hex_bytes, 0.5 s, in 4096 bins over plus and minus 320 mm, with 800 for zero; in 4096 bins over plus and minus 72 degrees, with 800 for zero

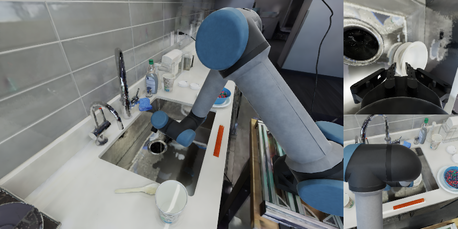R 44 640 640, 28 82 50, 40 -57 72, 29. Camera 698, 3 60 80, 100 -4 0

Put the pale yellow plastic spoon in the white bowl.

80281C798800800800A97
